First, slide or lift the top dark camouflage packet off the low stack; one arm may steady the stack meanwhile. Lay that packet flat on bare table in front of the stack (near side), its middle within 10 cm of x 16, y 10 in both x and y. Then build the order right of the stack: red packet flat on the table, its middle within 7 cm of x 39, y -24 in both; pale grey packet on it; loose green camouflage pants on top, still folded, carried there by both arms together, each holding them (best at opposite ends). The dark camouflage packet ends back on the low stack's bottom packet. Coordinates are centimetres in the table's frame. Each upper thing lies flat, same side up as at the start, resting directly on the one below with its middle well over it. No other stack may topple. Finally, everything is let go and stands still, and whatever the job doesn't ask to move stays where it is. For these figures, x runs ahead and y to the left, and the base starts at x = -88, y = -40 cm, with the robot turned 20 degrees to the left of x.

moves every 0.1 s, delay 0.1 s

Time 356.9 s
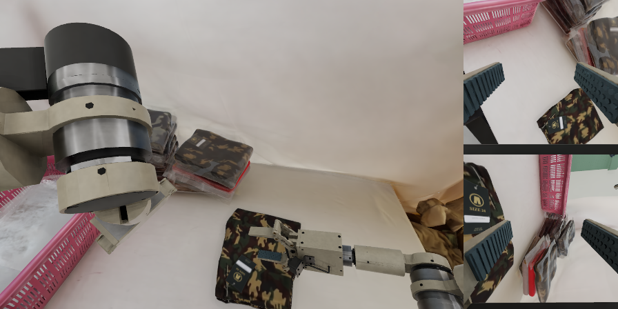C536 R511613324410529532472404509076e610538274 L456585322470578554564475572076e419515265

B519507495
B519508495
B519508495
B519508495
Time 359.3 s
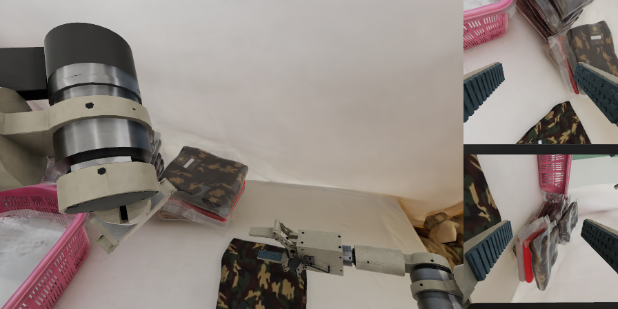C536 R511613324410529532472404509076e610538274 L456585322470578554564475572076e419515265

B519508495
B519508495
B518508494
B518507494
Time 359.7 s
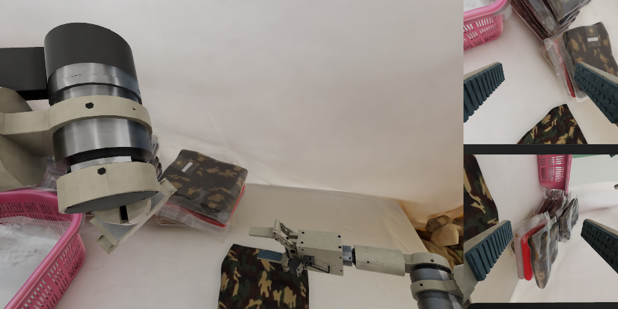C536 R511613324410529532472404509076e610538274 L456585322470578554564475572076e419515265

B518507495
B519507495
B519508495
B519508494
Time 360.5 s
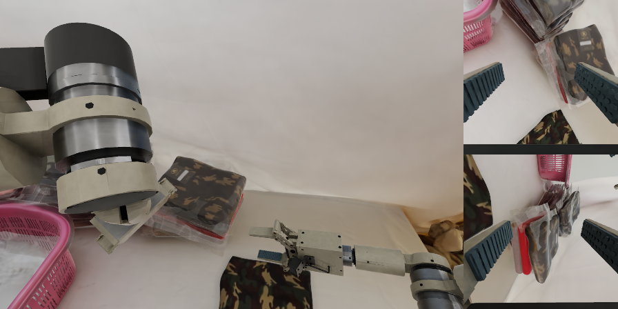C536 R511613324410529532472404509076e610538274 L456585322470578554564475572076e419515265

B519507495
B519508494
B519508494
B519508494
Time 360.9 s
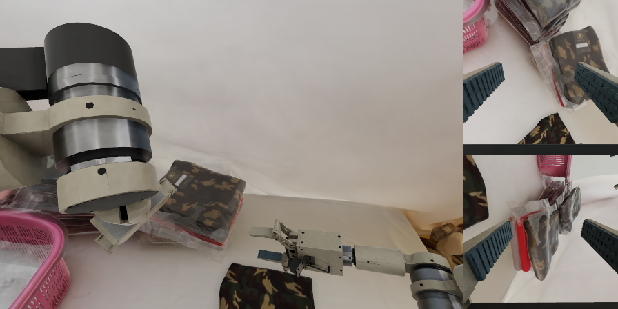C536 R511613324410529532472404509076e610538274 L456585322470578554564475572076e419515265

B519508495
B519508495
B519508495
B518507495
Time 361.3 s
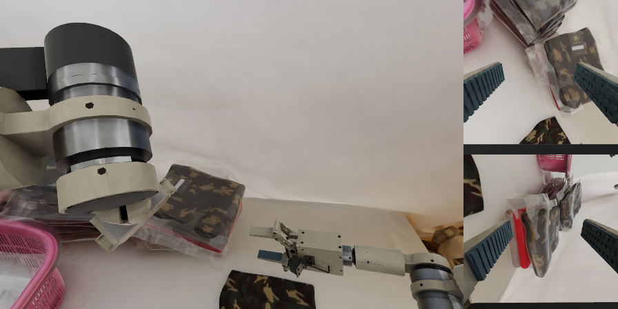C536 R511613324410529532472404509076e610538274 L456585322470578554564475572076e419515265

B518507495
B518507494
B519508494
B519508495
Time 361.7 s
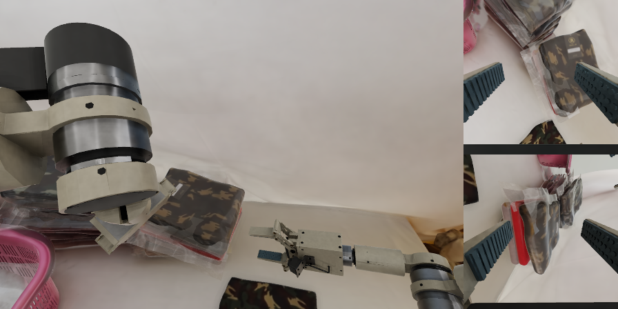C536 R511613324410529532472404509076e610538274 L456585322470578554564475572076e418515265

B519508495
B519508495
B519508495
B519507494
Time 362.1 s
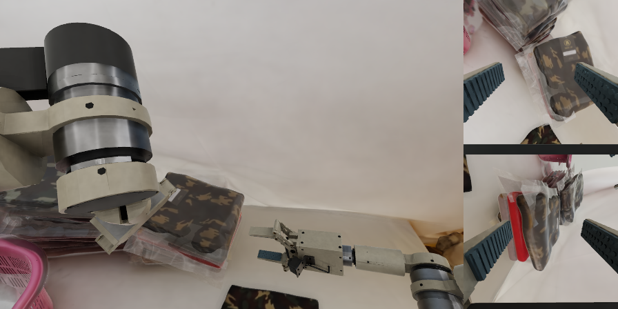C536 R511613324410529532472404509076e610538274 L456585322470578554564475572076e419515265

B519507494
B519507495
B519507495
B519508495
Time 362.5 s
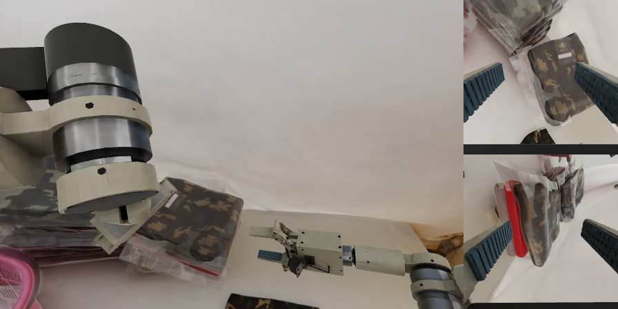C536 R511613324410529532472404509076e610538274 L456585322470578554564475572076e419515265

B519508494
B519508494
B518508495
B518508495
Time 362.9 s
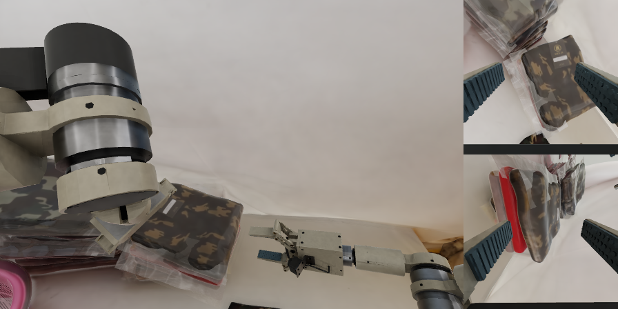C536 R511613324410529532472404509076e610538274 L456585322470578554564475572076e419515265

B514506496
B509504497
B505503499
hold
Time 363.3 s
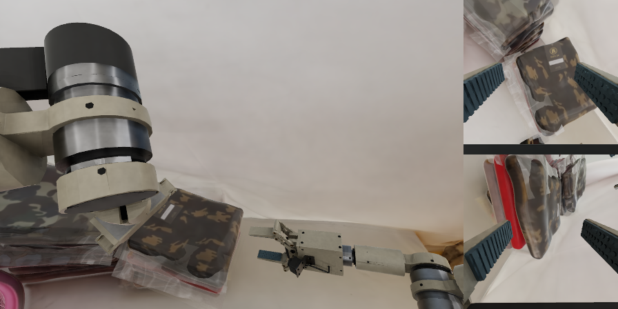C536 R511613324410529532472404509076e610538274 L456585322470578554564475572076e419515265

hold
hold
hold
R501508500499500500500 L504504499500500500460
R502515499 L507508498500500500460
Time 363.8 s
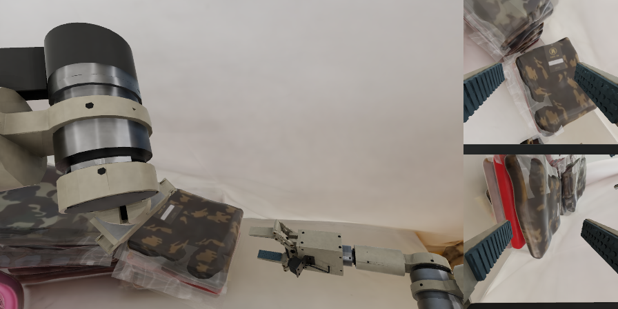C536 R511615324410529532472404510076e610539274 L457586322470578554564475572068e419516265

R502518498 L507509498500501500460
R502518498500501500500 L506508498500501500460
R502510498 L503504499500500500466
R500502499 L500501500500500500480
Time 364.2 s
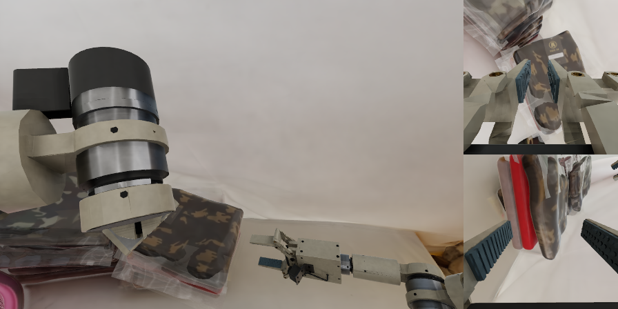C536 R512621324410530533472404511076e610544274 L459589321470578555565475572002e421517265

hold
hold
hold
R498501501 L496503505
R496502502 L492506511
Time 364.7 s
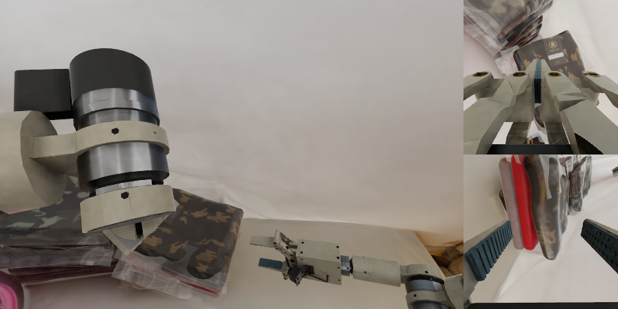C536 R511621324410529533472404510076e609545274 L458589322470578555565474572000e420518266

R492503502500500502500 L484513521
R489504503 L477518531
R487505504500500502500 L473521534
R487505504 L472522534
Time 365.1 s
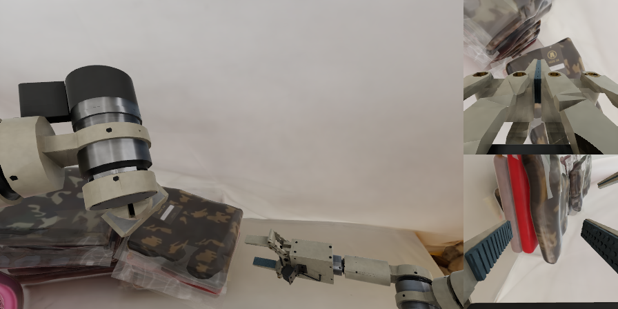C536 R507622326410527533475404510076e606548274 L450596334471578555565474572000e415523269

R487506503500500501500 L472522535
R486505504501500502500 L472522535
R487505503 L476522530
R489505502 L480522524
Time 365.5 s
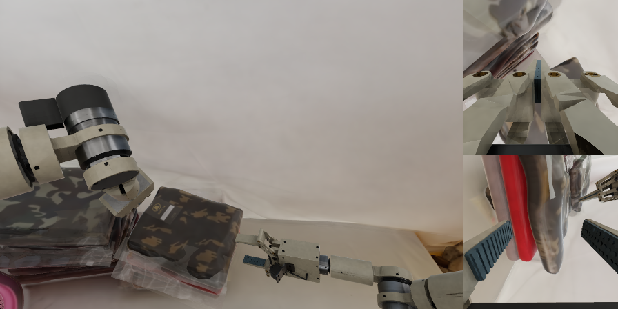C536 R502625327409525534477403509076e601553274 L438606350471578555565474572000e410531272

R491503502 L489522513
R493502502 L496522505
R494502502 L499521501
R494503501 L500521499
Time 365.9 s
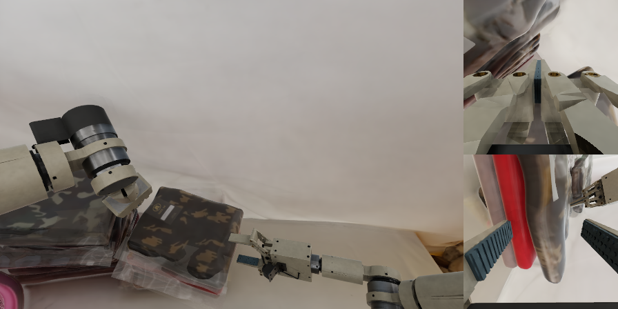C536 R498625329409525534477403509076e598555273 L436615353470578555565474572000e410537273

R496502501 L503517498
R497501501 L505512496
R498501500 L508506495
L511501494
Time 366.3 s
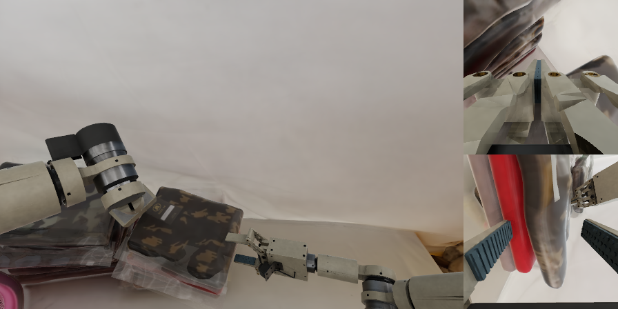C536 R497626329409525534477403509076e597556273 L438620352470578555565474572000e412541272

L512499494
L512499494
L512499494
L513499494
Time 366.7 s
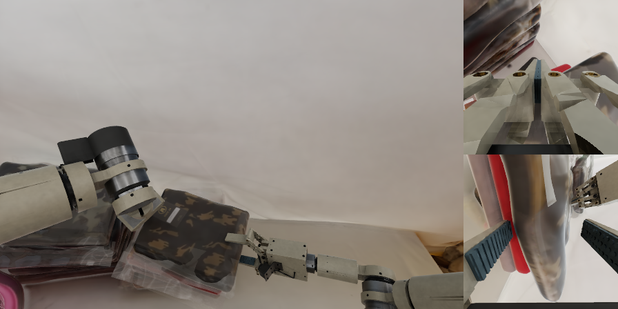C536 R497626329409525534477403509076e597556273 L443619349470578555565475572000e416541271

R500500500500500501500 L512498495
L510498495
R502499499500500502494 L505497497
R503497499501500503494 L501496499
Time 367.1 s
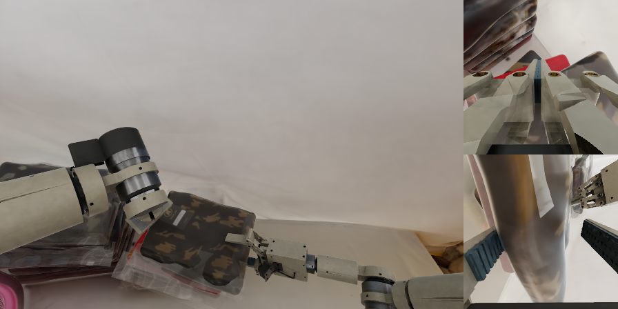C536 R497626329409523534479403509076e597557273 L447618348470578555565475572000e419540270

R503496499501500503488 L498494501
R504496499501500503491 L496492502
R504497499502500503484 L496487502
R503498498501500503488 L497483502
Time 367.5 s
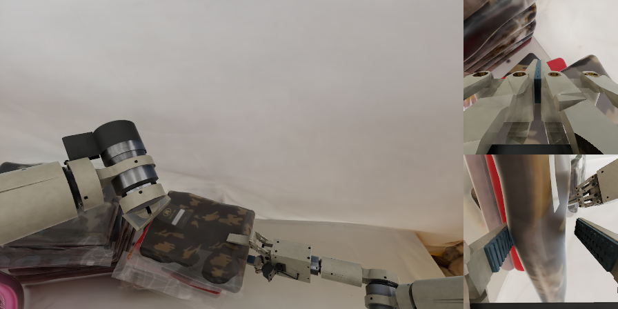C536 R499624328408519534483402507062e599559273 L446614348470578555565475572000e418538271

R504498499501500503480 L498480500
R504498499501500503486 L499478499
R503499499501500503471 L506477489
R502499499501500503475 L511476478
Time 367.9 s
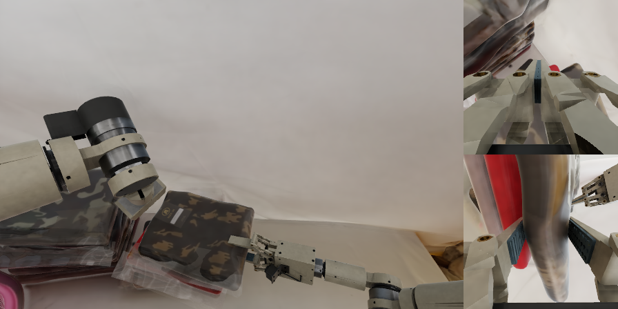C536 R500623328407514534487401506044e600560272 L446605346470578554565475572000e417531270

R502495499501500503463 L517476468
R502490500502500503464 L521475461
R501483500502500503460 L522475461
R501478500501500503460 L521476462
